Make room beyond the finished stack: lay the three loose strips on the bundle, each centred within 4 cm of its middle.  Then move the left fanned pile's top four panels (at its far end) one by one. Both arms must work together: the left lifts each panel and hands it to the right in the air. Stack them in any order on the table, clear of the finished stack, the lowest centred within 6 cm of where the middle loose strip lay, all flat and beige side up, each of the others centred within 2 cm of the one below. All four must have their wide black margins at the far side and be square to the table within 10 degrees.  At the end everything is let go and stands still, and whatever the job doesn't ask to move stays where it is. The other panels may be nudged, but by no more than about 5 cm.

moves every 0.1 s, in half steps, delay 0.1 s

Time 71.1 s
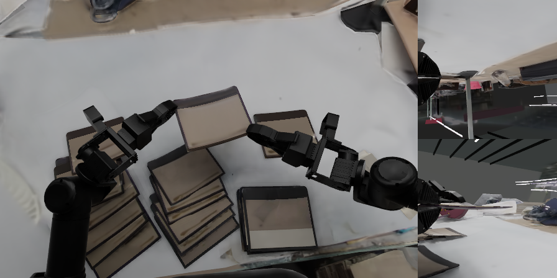C563 R525639329412504547505600502003e633595248 L477640348565514574519402501002e422654225

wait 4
L500500500500500500521
L500500498500500500521
L479500484500500500517
L457500468500500500507
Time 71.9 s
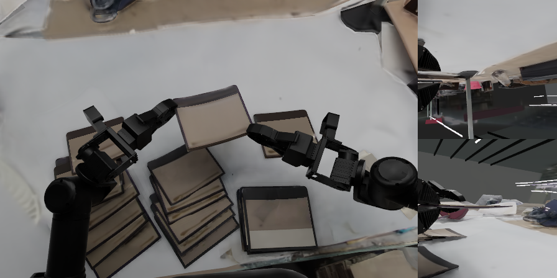C563 R525639329412503547505600502003e633595248 L476640348566514574519402501017e422654224

L439502461
L435502460498500502500
L446502469
L444506479497498510500
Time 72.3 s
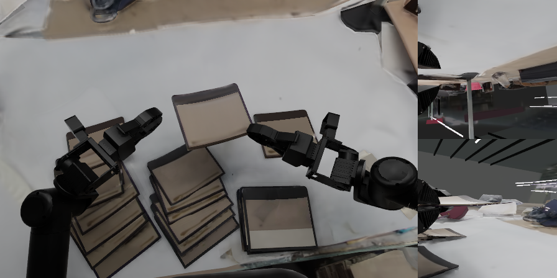C563 R525639329412503547505600502002e633595247 L465640341566515574519402503021e415652217

L437512483493500513500
L427512486493500515500
L425516490491498517500
L426516492490498519500
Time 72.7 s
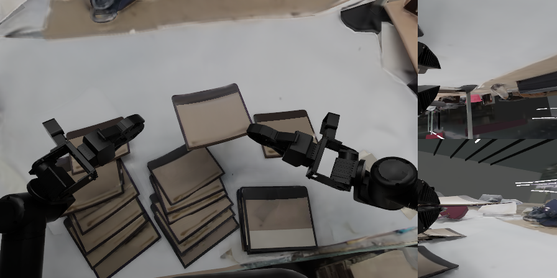C563 R525639329412503547505600502002e633595247 L453643337564525573528404508021e407648214

L426516492490498519500
L452506496495500510500
L452506498495500510500
L440512495493500515500
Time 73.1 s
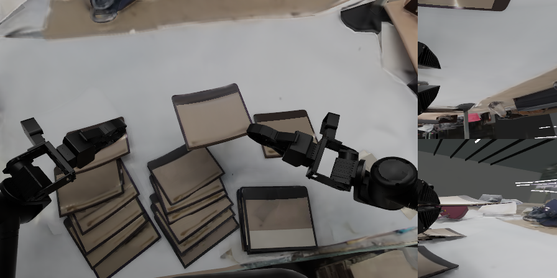C563 R525639329412503547505600502002e633595247 L441647335560536571538409514021e399642213

L424514494490498519500
L454504496495498512500
L454506498495500512500
L442512495493500515500
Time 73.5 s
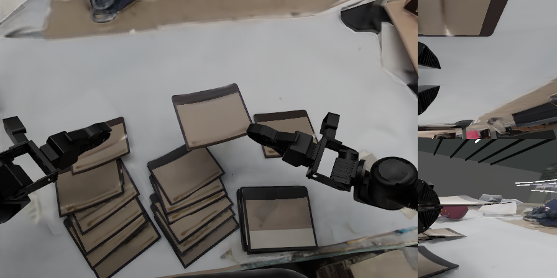C563 R525639329412503547505600502002e633595247 L430650334556546569547414519021e394636213

L422514495491498517500
L454506496495500510500
L454506496493500511500
L442512493491500515500
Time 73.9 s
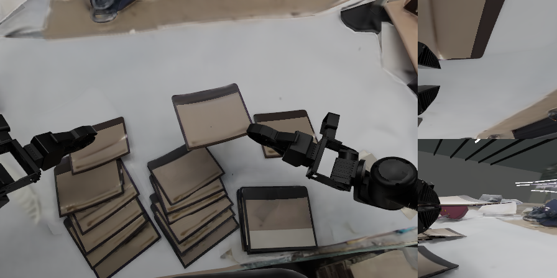C563 R525639329412503547505600502002e633595247 L419653333551555567555420524021e389630214

L424512496491498517500
L454508496495498512500
L454508496495500512500
L440512493493500515500
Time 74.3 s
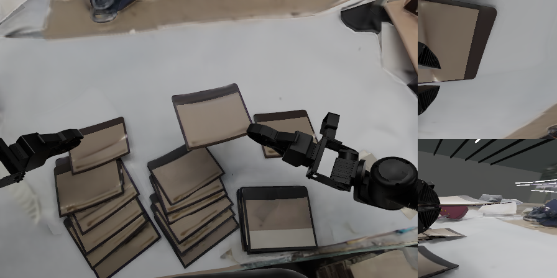C563 R525639329412503547505600502002e633595247 L408656331545563563562427528021e385625216

L422512495491498517500
L456506498495500510500
L456506498495500512500
L442512493493500515500
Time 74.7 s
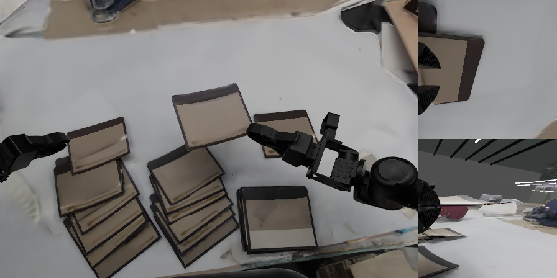C563 R525639329412503547505600502002e633595247 L396659330538571560569436532021e383620218

L430510494491498515500
L458502498495498510500
L477512510498500506500
L485524515498500506500
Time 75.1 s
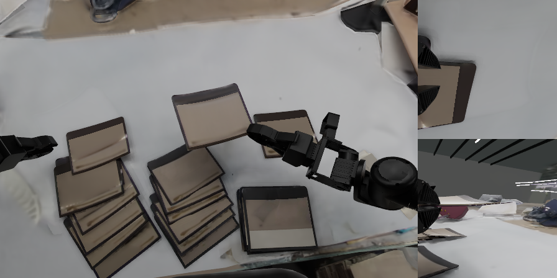C563 R525639329412503547505600502002e633595247 L386662329531577556575444536021e382616222

L491524517498500504500
L495516514e499490512
L499510512e498490506
L497510510
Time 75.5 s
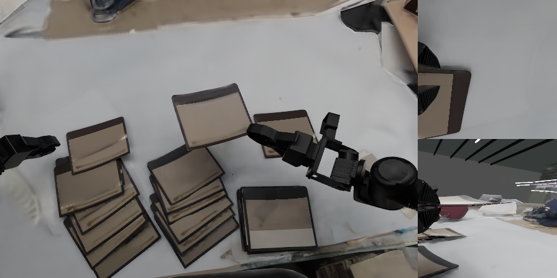C563 R525639329412503547505600502002e633595247 L385667331529578555576446537021e383616225

L503508512
L505508512
L505508512
L505508510
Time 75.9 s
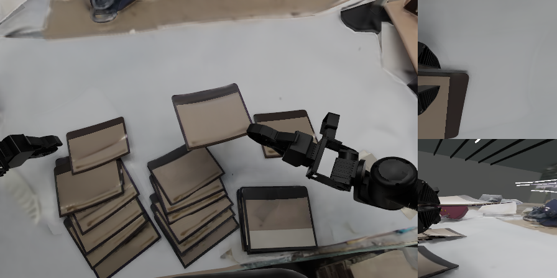C563 R525639329412503547505600502002e633595247 L385670333529579554576447537021e383616226

L503504508
L501500506
L500496504
L500496504
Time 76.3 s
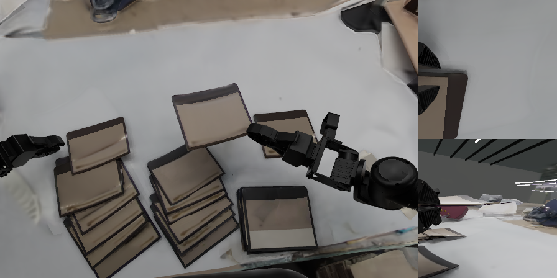C563 R525639329412503547505600502002e633595247 L385671334529579554576447537021e384617227

L500496504
L500496504
L500496502
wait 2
R514508505498502496498e502496496
R553524519495504488498e507486485
R606540533490508477498e512474471
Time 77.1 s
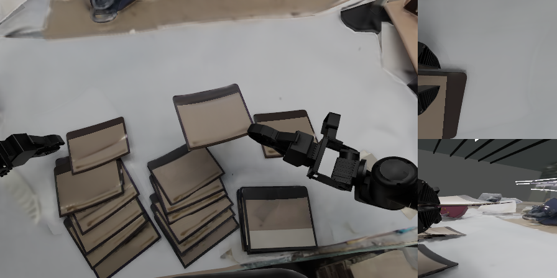C563 R527640329412506547507600501002e633594246 L385671334529578555576446537021e384617227

R655546543489514469498e516462459
R683540538487516467498e516456453
R694528527485516467498e512454453
R686512512484516471498e510456457
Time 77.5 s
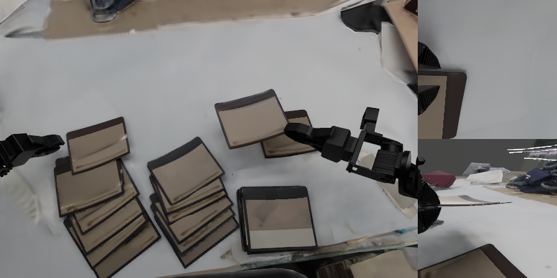C563 R557649335419529551528596491002e636587239 L385671334529578555576446537021e384617227

R652502501488514477498e505462464
R597500496491510487498e502478478
R538498499496504496498e501492492
R506500501
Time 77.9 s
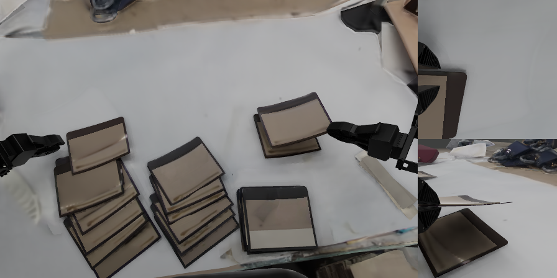C563 R583650335428543555540590481002e637581233 L386671334529578555576446537021e384617227

hold
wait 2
R502512500
R500522500
R500528498
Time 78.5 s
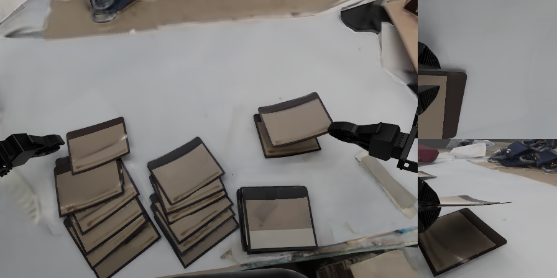C563 R583650335428543555540590481002e637581233 L386671334529578555576446537021e384617227

R500530498
R502530498498502500498
R500530498
R500532496
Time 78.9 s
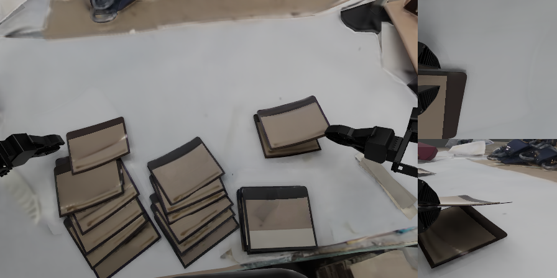C563 R584655335429543555540590481002e637583234 L386671334529578555576446537021e384617227

R500532498
R502522498500502500514
R500512498500502500514
R498516496498500500512
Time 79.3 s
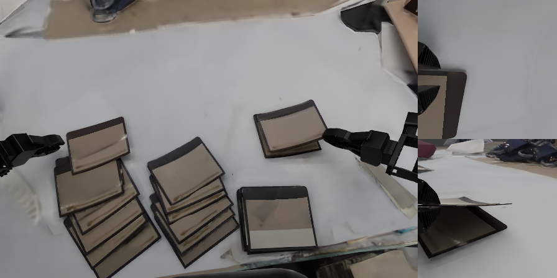C563 R584660336429543556539590480007e637584236 L386671334529578555576446537021e384617227

R500524496498500500505
R500530498
R500532498
R500530498
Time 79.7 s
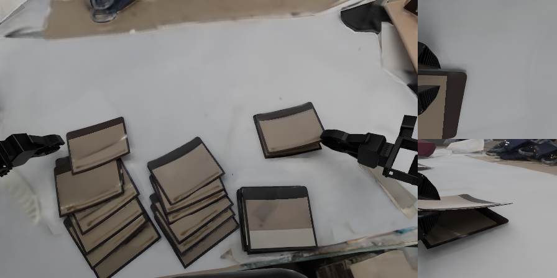C563 R584663335429543556539590480015e637586237 L386670334529578555576446537021e384617227

R500530496
R500528498
R500530498
R502530496
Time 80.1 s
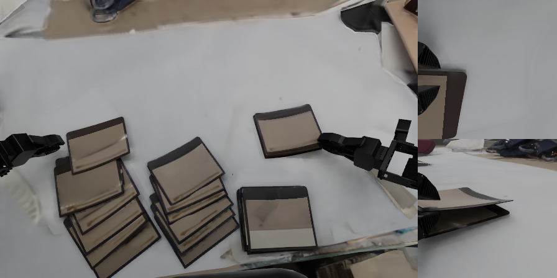C563 R583668336429543556539590480015e636588238 L386670334529578555576446537021e384617227

R504530494
R511518489
R515508485
R517504485
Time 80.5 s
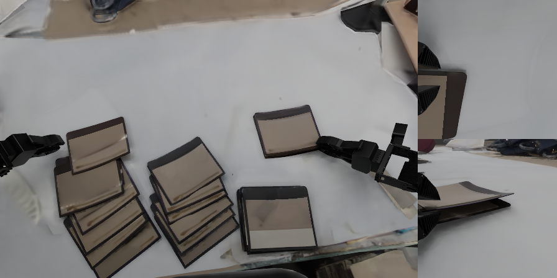C563 R584672335429543556539590480015e636589239 L386670334529578555576446537021e384617227

R515504487
R515502487
R515502487
R513502487
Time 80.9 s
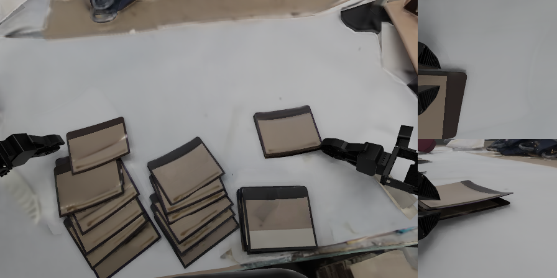C563 R587672333429543556539590480015e636588238 L386670334529578555576446537021e384617227

R513494487500500500507
R515486487500500500507
R511480489498500498513
R505474492498500500510
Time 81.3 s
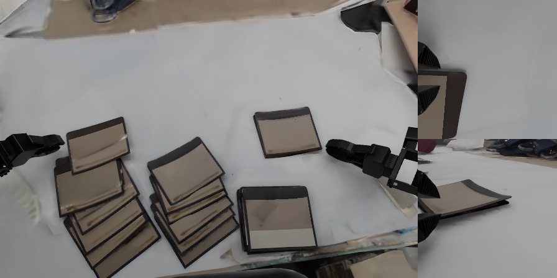C563 R590670330429544556539590480021e637586236 L386670334529578555576446537021e384617227

R500480500500500500507
R500494500
hold
hold
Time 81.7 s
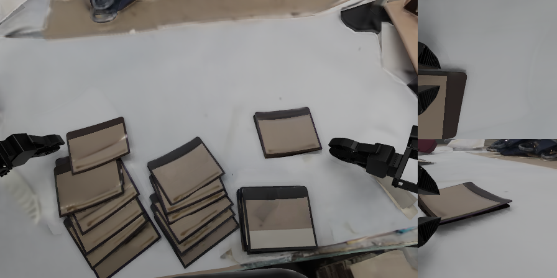C563 R590667330429544555540589479029e637584235 L386670334529578555576446537021e384617228

hold
L505514510500500502500
L510528521500500504500
L514530519
L511522513
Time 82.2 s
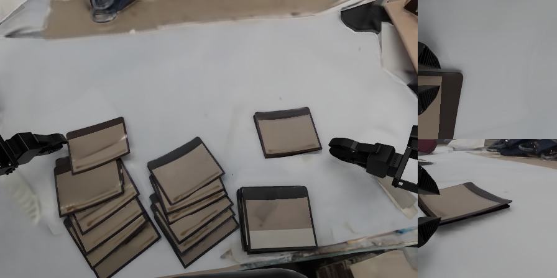C563 R590667330429544555540589479029e637584235 L387673336528579555577447537021e385618229

L505518512
L507520513
L505516508
L503514506
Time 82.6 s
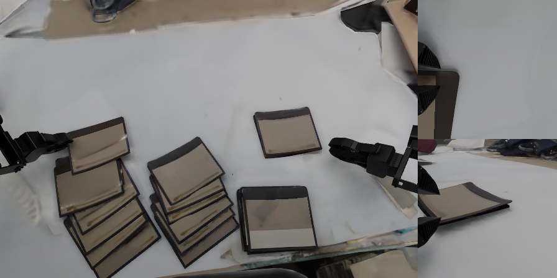C563 R590667330429544555540589479029e637584235 L388677339528579555577448537021e386619232

L504510504
L504510502
L504512500498502500495
L504512498498502500495
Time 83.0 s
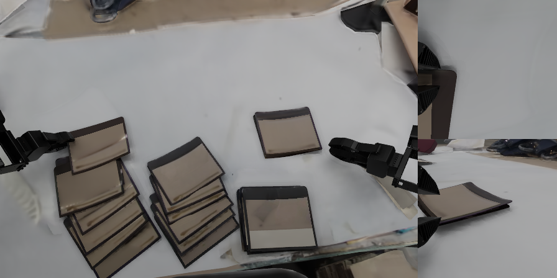C563 R590667330429544555540589479029e637584235 L388677340528578556577447536021e387619232

L502512494498500502489
L504512494498500500491
L503512492496500500482
L503510492496502500482
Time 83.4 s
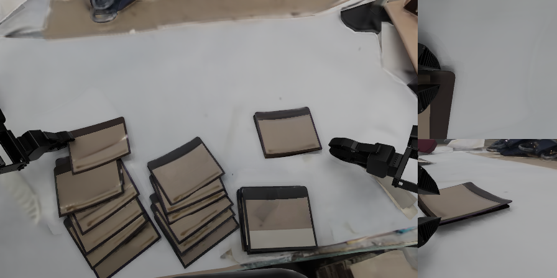C563 R590667330429544555540589479029e637584235 L388677341528578556576447536019e387619233

L504502494501502494483
L504492496505500486490
L502482496510498481490
L500474500512498477484
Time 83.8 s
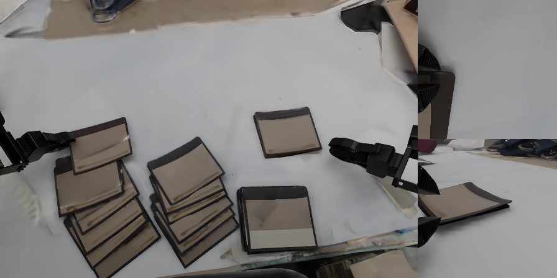C563 R590667330429544555540589479029e637584235 L390677340533575557573441534016e387619233

L500472502512498477486
L498472502512498477488
L498470502512498477490
L496472502512498477492
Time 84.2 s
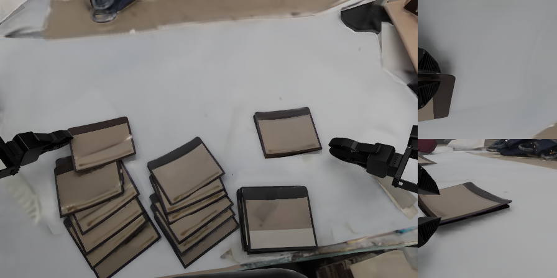C563 R590667330429544555540589479029e637584235 L391671341545563563562427529009e386619231

L496470504512496477493
L496468504512496477494
L498466504514498477495
L498470504512498479500
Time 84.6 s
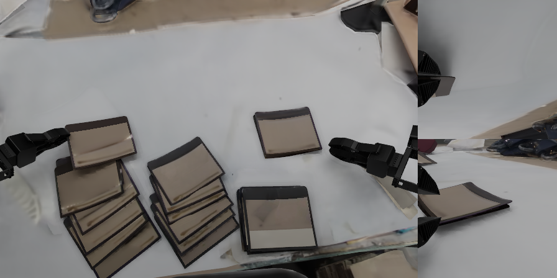C563 R590667330429544555540589479029e637584235 L392666341554549568548415523004e386619231

L498468506512498477500
L499466506514498477500
L509464507514498477499
L522462506512498477499
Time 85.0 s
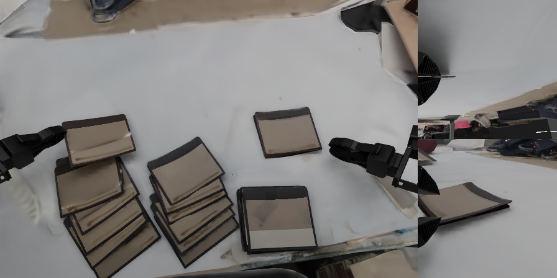C563 R590667330429544555540589479029e637584235 L392661341560534572534407515002e386619232

L546470506510498481499
L562474503507500489499
L566478502505502490499e503526464
L564478503504502494499e503520468
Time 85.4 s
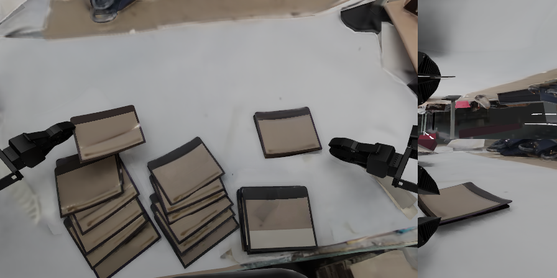C563 R590667330429544555540589479029e637584235 L402656342563523574523403511002e388624228

L568484502502502498499
L574480502502502494499
L546484502
L546484502
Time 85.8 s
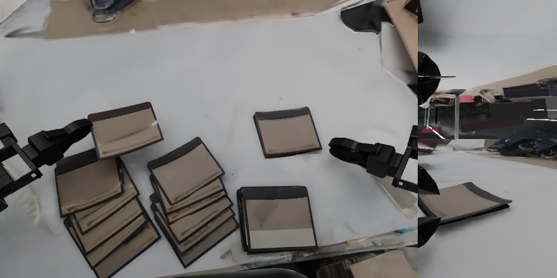C563 R590667330429544555540589479029e637584235 L416653342565521573521403510002e390629222

L556478507504500496499
L574474502504504494499
L546482504
L544480504504500496499
